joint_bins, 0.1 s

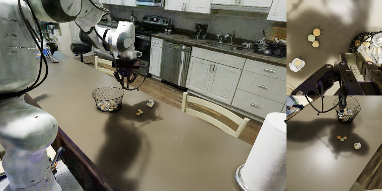R joints 21 14 0 -113 1 127 -23, 562 217 179, 0 1 -100, -69 73 0, 23. Camera -36 -500 625, 64 61 -47, 71 -70 5

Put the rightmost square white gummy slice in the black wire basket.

131 129 130 129 127 128 133 0
